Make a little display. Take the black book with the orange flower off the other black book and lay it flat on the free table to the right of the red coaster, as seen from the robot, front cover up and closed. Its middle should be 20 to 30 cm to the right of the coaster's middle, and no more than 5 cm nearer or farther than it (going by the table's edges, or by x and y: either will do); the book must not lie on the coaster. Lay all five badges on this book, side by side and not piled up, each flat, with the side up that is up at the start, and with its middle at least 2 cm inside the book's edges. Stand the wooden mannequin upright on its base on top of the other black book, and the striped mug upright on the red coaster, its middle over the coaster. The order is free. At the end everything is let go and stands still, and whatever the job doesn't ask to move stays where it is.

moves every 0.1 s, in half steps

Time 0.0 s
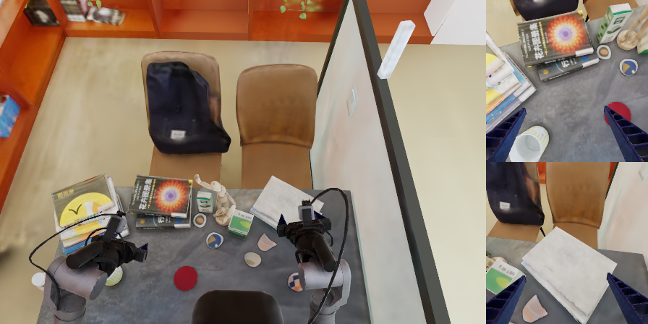C562 R550761344490557582599498513104e557759239 L415762322516581557596502471104e392744237

R484514498496496502500e500500502
R444554494482488502500e501498510
R396602478464476500500e502496522
R370636453452468495500e503496528
R374654425447466488500e503494528
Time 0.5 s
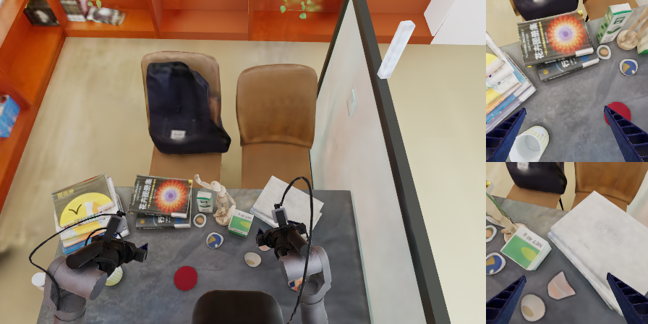C562 R532780339479573565596503527104e557759243 L415762322516581557596502471104e392744237

R398656402446468480500e503494528
R433640396448472476500e503494527
R468608410461480475500e502494522
R490564443478488481500e503496512
R499524476491494491500e501498506
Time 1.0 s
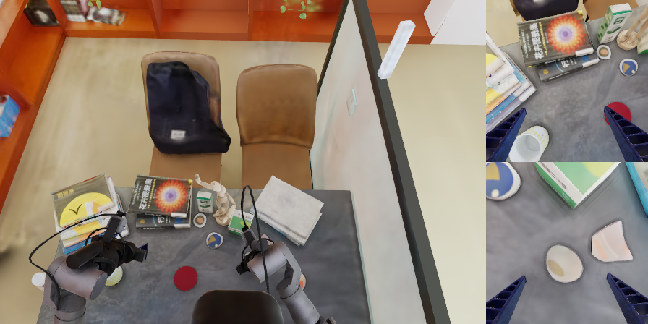C562 R516811316485595528588500547104e558757248 L415762322516581557596502471104e392744237

R502504496
hold
hold
hold
R500516502500502500473
R496528504500500500473
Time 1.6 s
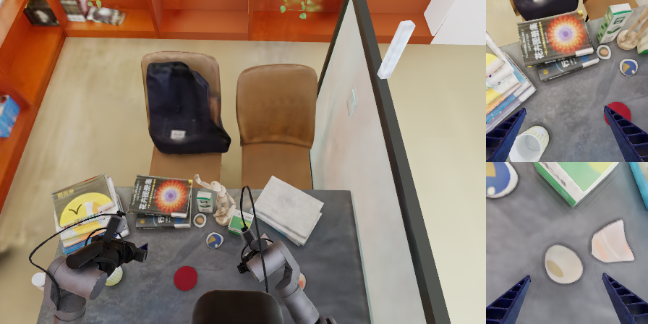C562 R516813317486595527588500547086e558757249 L415762322516581557596502471104e392744237

R494532501500500500484e523492511
R494524501e528490517
R500518502
R496514502
R496514502
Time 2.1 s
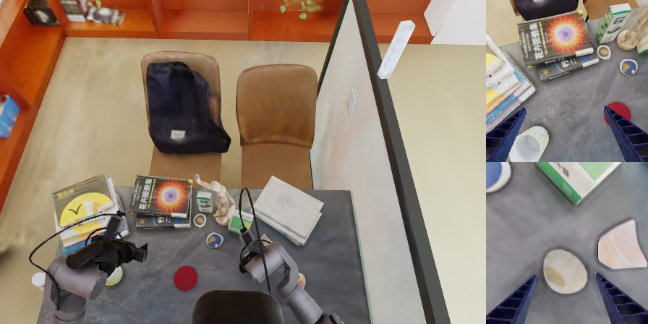C562 R515818317486595527589500547077e562756250 L415762322516581557596502471104e392744237

R496512502e518492516
R494510501e520490518
R500506502
R498506500
R500506500
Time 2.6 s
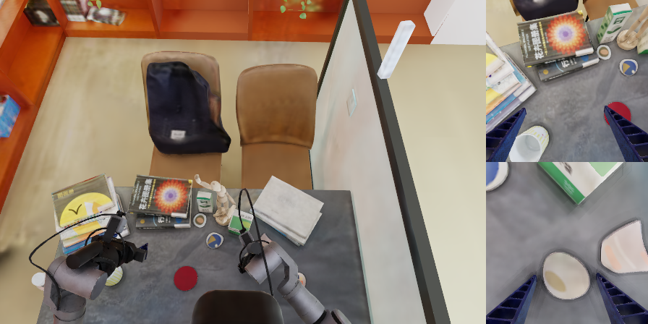C562 R514820317486595528588500547077e564755252 L415762322516581557596502471104e392744237

R500506500
R500506498e511494509
R500506498e511494507
R502504498
R502504496
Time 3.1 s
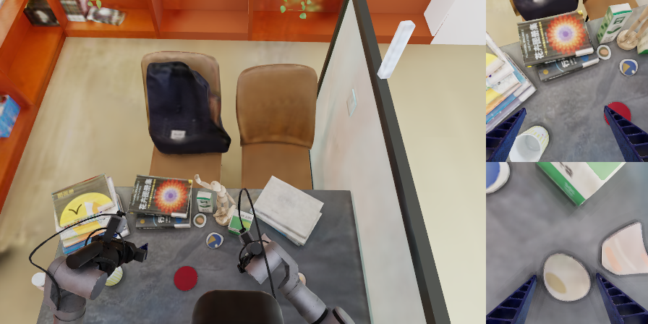C562 R514820318485595528588500547076e565754253 L415762322516581557596502471104e392744237

R502506496
R502506496
R502504496
R502504496
R502504496
R502504496
R502504496
R502504496
R502504496
R502504496498500500468
R502504496498500500468
R504504498498500498480
R502504496498500500488
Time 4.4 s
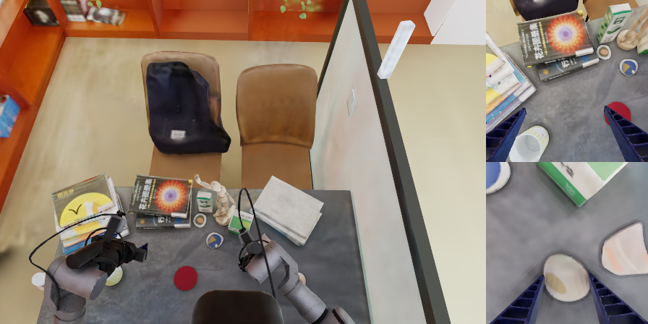C562 R514820318485595528588500547057e565754254 L415762322516581557596502471104e392744237

R502504496500500500488
R504504496500500500488
R504462496
R502420496
R493434509
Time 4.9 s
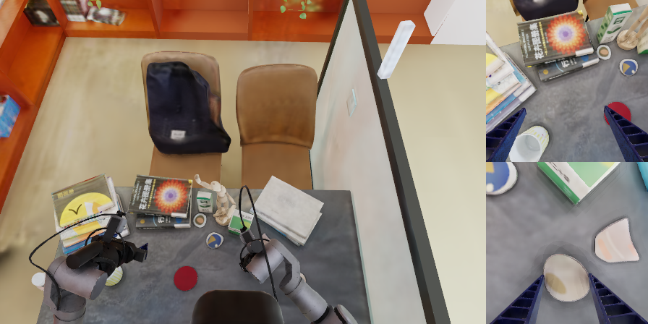C562 R515812317486595527588500547057e566753255 L415762322516581557596502471104e392744237

R493476509
hold
R498496502
R498496502
R498496502
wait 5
R510500501500506500490e502502496
R544502501498522504490e512504479
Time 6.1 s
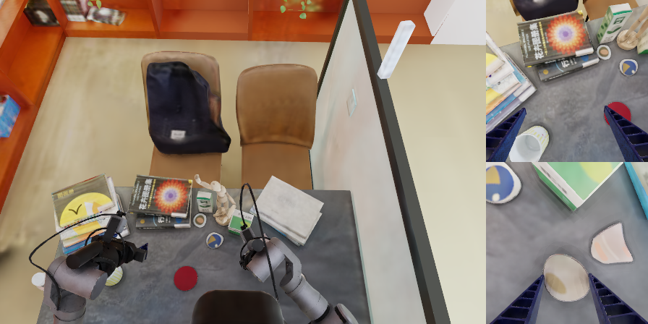C562 R516810318485595528590501543057e567753254 L415762322516581557596502471104e392744237

R593506498495542506490e527508455
R638510493493558505490e537506436
R669508483496566504490e543502424
R689502467498570500490e546498415
R692496453498568496490e542492416
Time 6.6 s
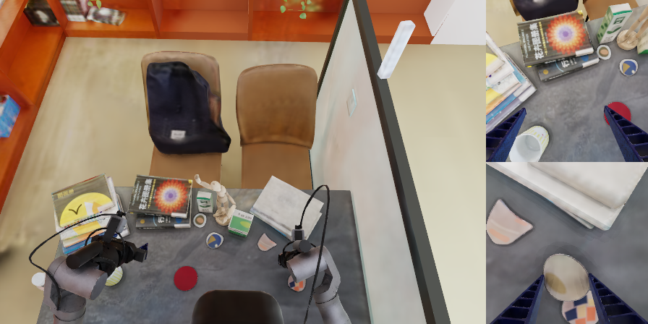C562 R551811315497595529600505495057e576754239 L415762322516581557596502471104e392744237

R677490447501558492490e535488425
R640488451501544492490e527488439
R586490465501528494490e516490464
R534496486500512496490e506496485
R506500497
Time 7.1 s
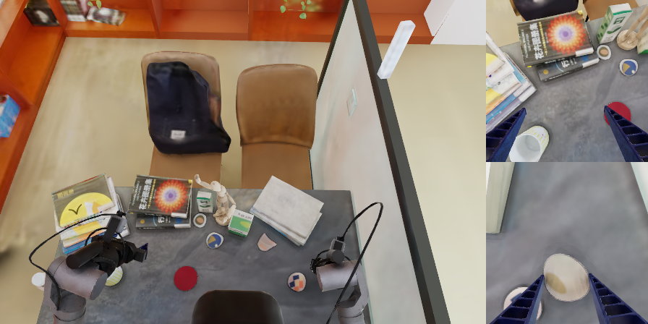C562 R580809305512595529593500462057e581752227 L415762322516581557596502471104e392744237

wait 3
L500500504e500500502
L496500516502498496500e503502506
L492498531505494494500e507504511
L487498547507492491500e508506519
L487500561509490489500e511506523
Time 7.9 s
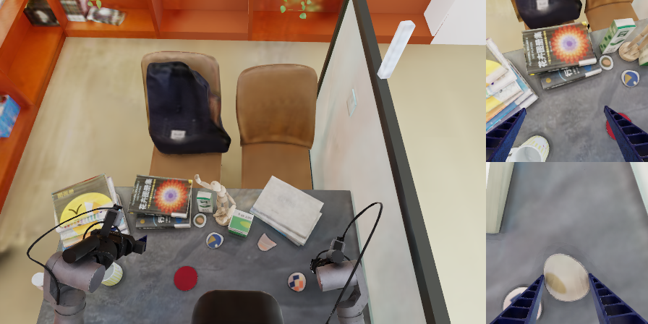C562 R580809305512595529593500462057e581752227 L414762330517577561597498475104e393745240

L480502572510486487500e515508530
L479504582510486485500e518508536
L474506590512486485500e520508540
L471512593512484485500e523506543
L469518597512484485500e525506547
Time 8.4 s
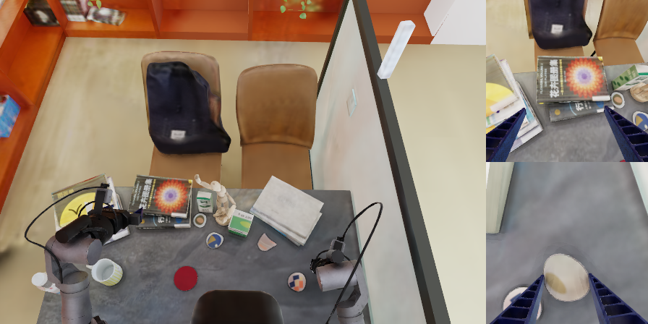C562 R580809305512595529593500462057e581752227 L407762350517569571598489487104e398746248

L471526597510484487500e528502552
L475534596507484489500e530500554
L481540595507484489500e532498556
L486546591507486491500e536494556
L494554586505488494500e538492557
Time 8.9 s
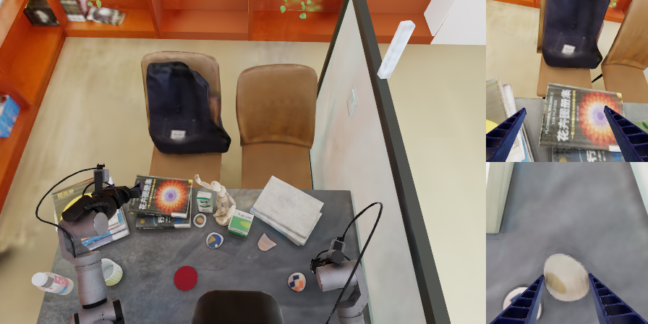C562 R580809305512595529593500462057e581752227 L400772378512560579598480500104e407746263

L503560581500490496500e538486557
L516562572500492498500e538484555
L525562565500494502500e541482551
L536566556498498504500e541480549
L545562549497500506500e541478547
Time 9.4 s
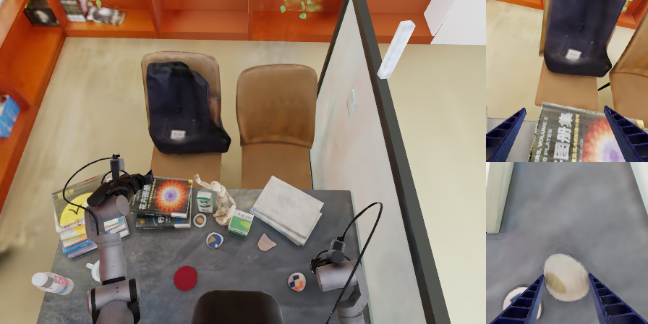C562 R580809305512595529593500462057e581752227 L405787396506559580598482506104e417741277

L552558540497502508500e539476543
L559552533497504510500e540476539
L559548527497506510500e538474536
L562544519497508510500e535474532
L559538513499508510500e533476528
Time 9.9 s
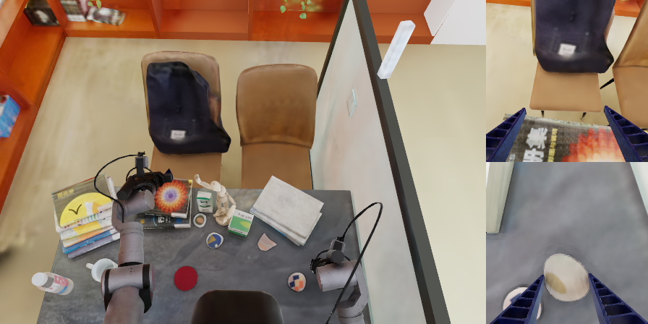C562 R580809305512595529593500462057e581752227 L419799404504561579600491502104e426735286

L557532508499510510500e530478523
L552526504497510510500e526478521
L544518503499508510500e522482517
L538514500499506506500e519486512
L526512499500506504500e513488510
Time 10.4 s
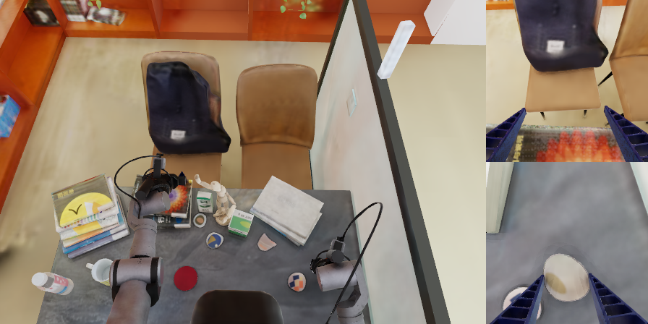C562 R580809305512595529593500462057e581752227 L430804405505561579600500494104e432731290

L516506500e507490507
L508502499e502496502
hold
hold
hold
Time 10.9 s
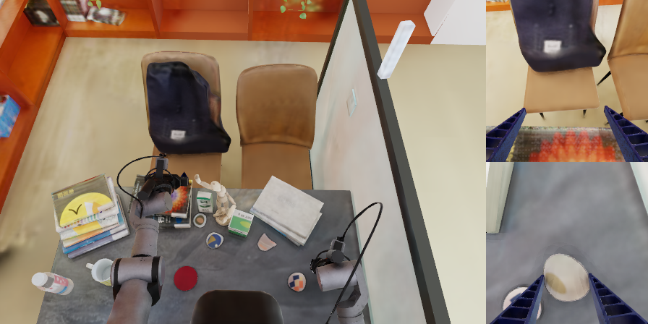C562 R580809305512595529593500462057e581752227 L432805405505561579600500493104e433730291

hold
L499510494
L497522488
L501518490
L503516490
L503516490
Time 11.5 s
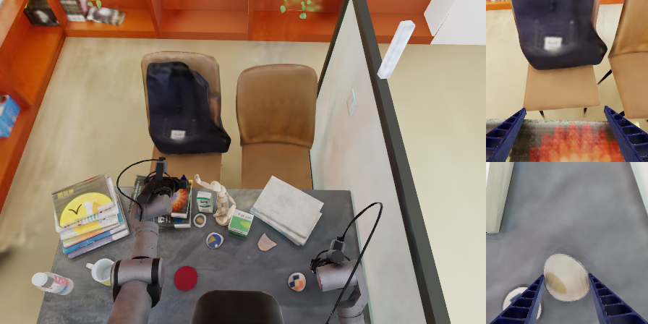C562 R580809305512595529593500462057e581752227 L431807403505561579600500494104e432732290

L503516490
L505512494
L505512492498500502500
L504518486494500501500
L506518481486500500500
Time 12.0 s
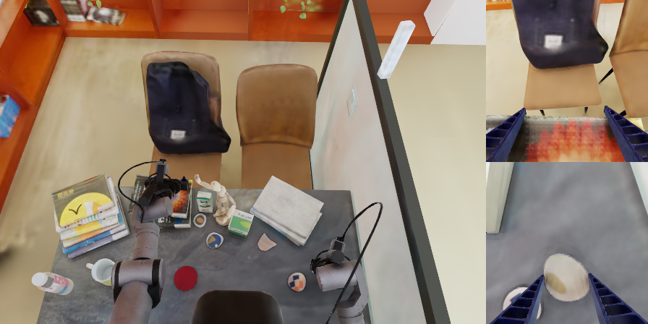C562 R580809305512595529593500462057e581752227 L431809402504562578600500494104e433732289

L507520473478498500500
L510514469476498499500
L510514463476498501500
L509516459476498501500
L509514459476498499500
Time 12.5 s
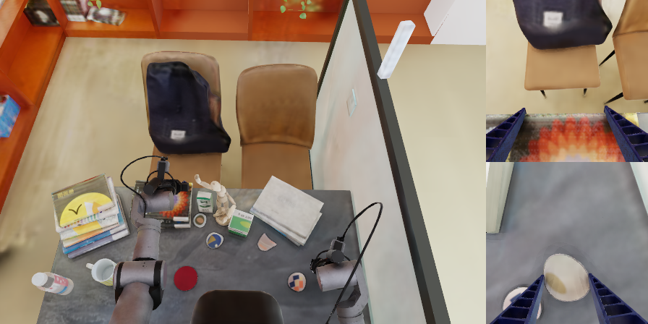C562 R580809305512595529593500462057e581752227 L431809396502574567600501496104e434733289

L506514460474498499500
L508514461474498499500e494478515
L506516460476498499500e493484511
L502518460479498504500
L502518460482496500500
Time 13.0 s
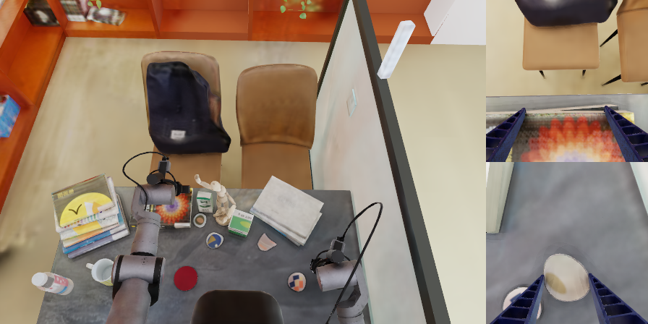C562 R580809305512595529593500462057e581752227 L433809389500586552600500499104e433730291

L505516458486498500500
L504516460490498499500
L504516462494498499500
L504514460
L506514460496496500500
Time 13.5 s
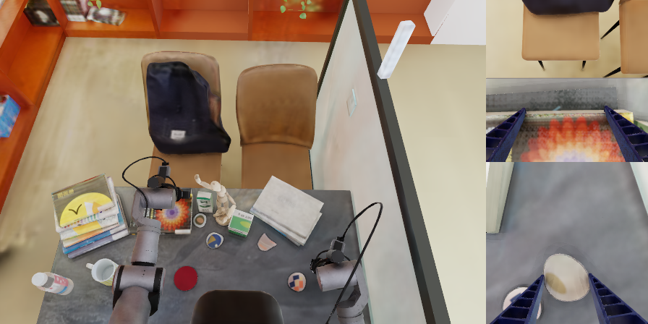C562 R580809305512595529593500462057e581752227 L433810382500587549600500501104e432737286

L504514462
L506514462e479526471
L505514472e476514483
L499506488
L498496500
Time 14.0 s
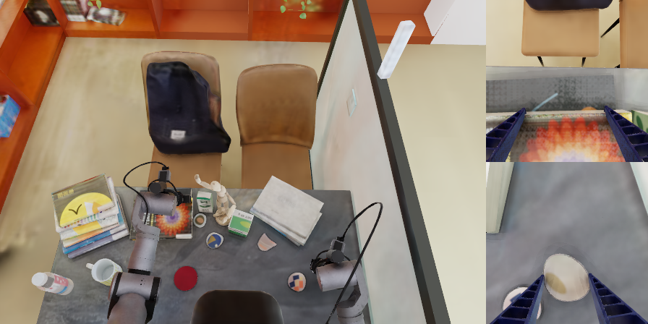C562 R580809305512595529593500462057e581752227 L434810378499588548600499502104e429741282

L498484502
L498474504
L499468506
L501468506
L501468506e483490506
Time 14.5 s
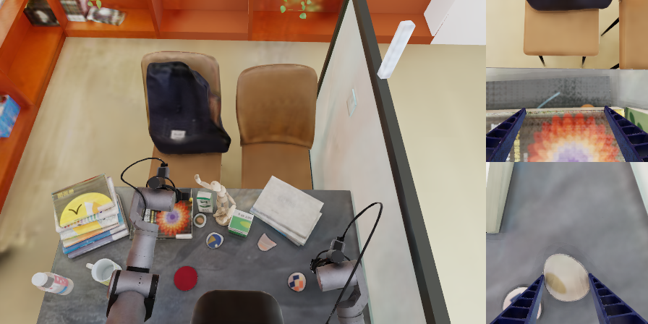C562 R580809305512595529593500462057e581752227 L434804378500589547600499502104e428740283

L501474506e483490506
L498486504
L502496500
hold
hold
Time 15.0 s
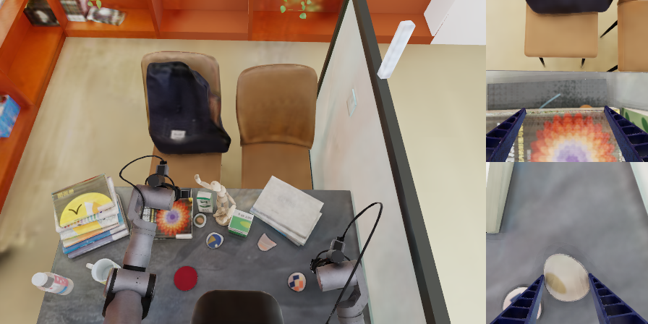C562 R580809305512595529593500462057e581752227 L434801379499588547600500502104e426739283

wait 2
L490500501501498506500e498502498
L458498499506500521500e487506490
L418492497510504537500e472514479
L392484494512508552500e457518467
L390474490517516562500e446520458
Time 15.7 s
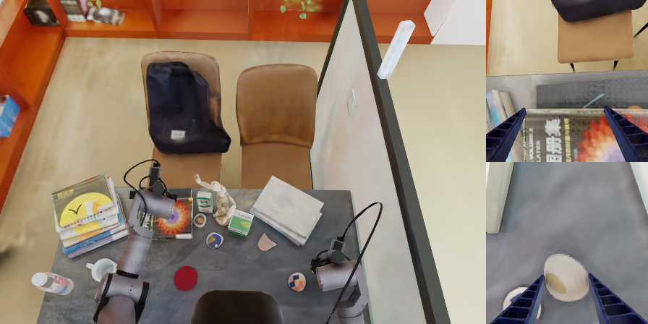C562 R580809305512595529593500462057e581752227 L418799378478582552597525501104e421741280

L406464479518524570500e438522443
L435464467518530572500e435520434
L477466457518540568500e434516428
L519480442515548560500e433508420
L553494423510552551500e437500420
